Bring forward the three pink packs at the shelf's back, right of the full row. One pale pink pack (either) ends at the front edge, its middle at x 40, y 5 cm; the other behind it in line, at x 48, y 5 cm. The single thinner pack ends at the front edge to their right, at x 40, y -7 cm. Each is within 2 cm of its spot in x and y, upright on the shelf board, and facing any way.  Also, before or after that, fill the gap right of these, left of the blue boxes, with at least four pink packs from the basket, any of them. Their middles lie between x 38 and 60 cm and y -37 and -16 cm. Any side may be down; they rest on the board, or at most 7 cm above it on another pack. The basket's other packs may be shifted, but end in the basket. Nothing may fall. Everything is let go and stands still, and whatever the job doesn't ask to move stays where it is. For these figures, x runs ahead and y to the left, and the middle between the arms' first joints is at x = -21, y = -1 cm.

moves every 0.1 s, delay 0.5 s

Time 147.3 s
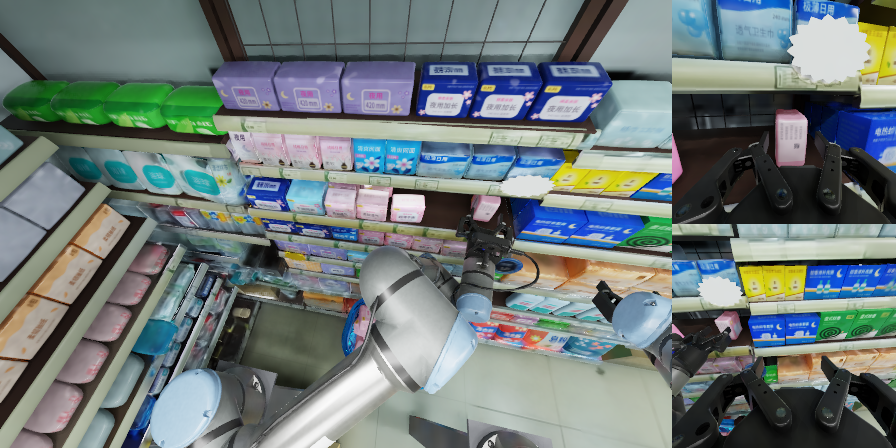C556 R641656304526542587596500471087 L595673370537498593593498463071

hold
hold
L502500495498500501500
L505498484493501502500
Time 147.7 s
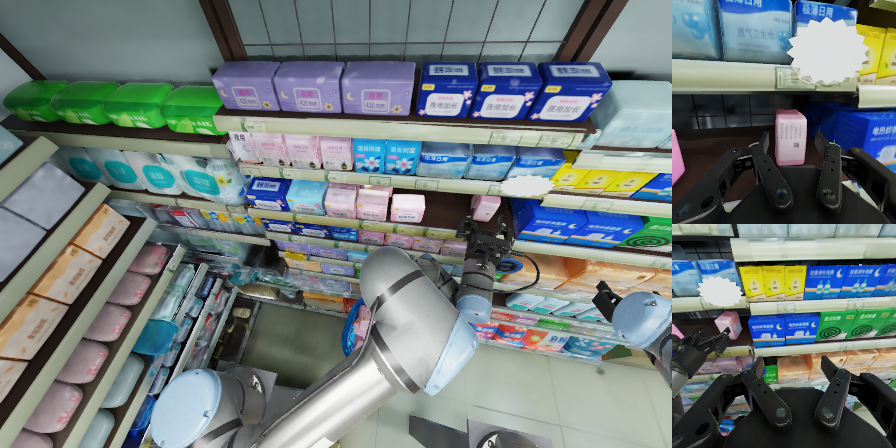C556 R641656304526542587596500471087 L595672370537498593593498463071

L508496468487502504500
L505494452482502506500
L497495441480501508500
L486497435480500509500
L477499437483499509500
L475500446487498507500
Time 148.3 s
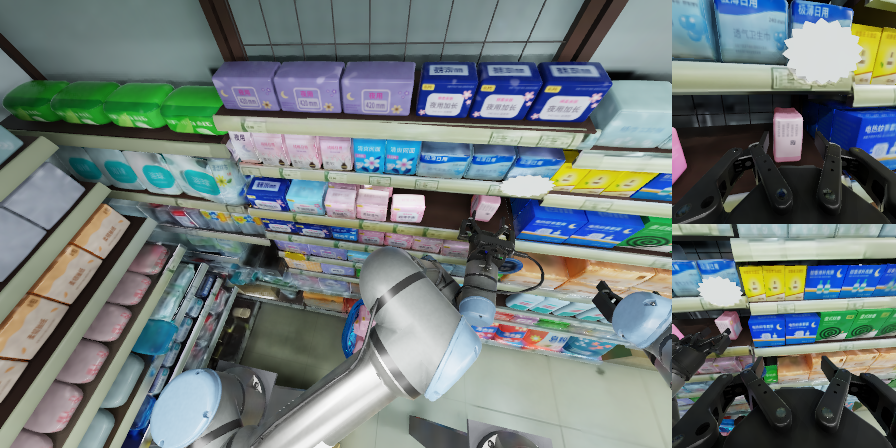C556 R641656304526542587596500471087 L596672366537504593593498463071

L481500465492498505500
L491500484496499502500
L497501497
hold
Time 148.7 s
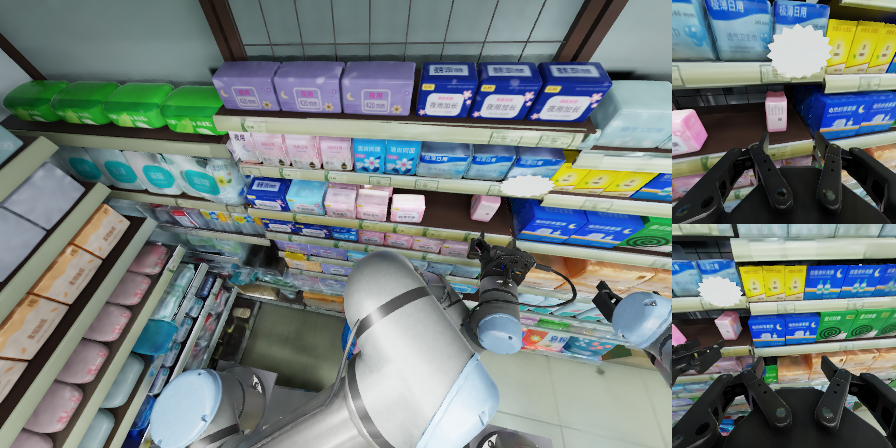C556 R641656304526542587596500471087 L594671345537530588593499462071

hold
hold
L499506502
L496519507497498497500
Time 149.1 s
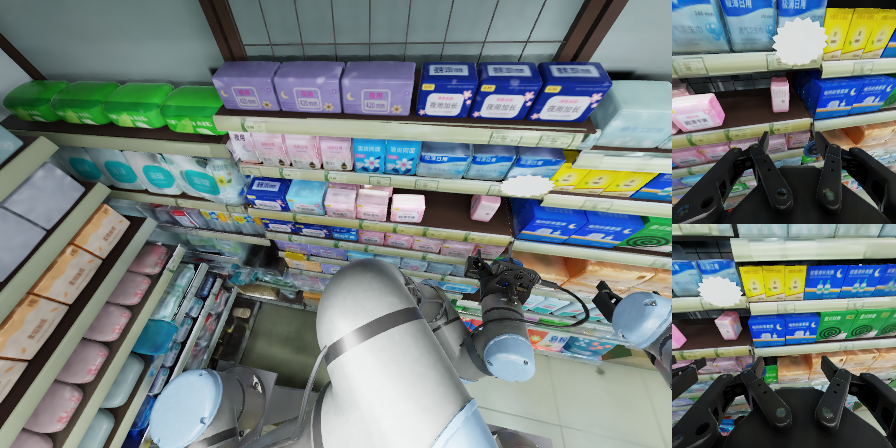C556 R641656304526542587596500471087 L588671333533540585593500464071

L490541514494496494500
L484563522491494490500
L476582526489492488500
L467596528487490486500
L456607527485487484500
L446616523483485482500
L437621516481483480500
